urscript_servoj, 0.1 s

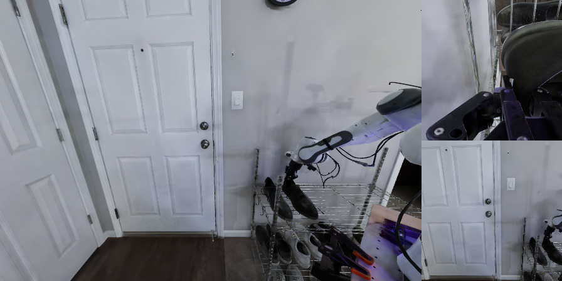R joints -82 73 43 -94 -53 151 -65, 532 -399 -90, 27 13 -95, -73 67 -12, 16. Camera 144 553 473, 79 -55 -27, -58 -81 -4
servoj([-1.4311, 1.2797, 0.7553, -1.6442, -0.9201, 2.6273, -1.1432])
rq_move(209)

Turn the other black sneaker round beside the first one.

servoj([-1.4069, 1.2949, 0.7443, -1.6320, -0.9134, 2.6270, -1.1487])
rq_move(254)
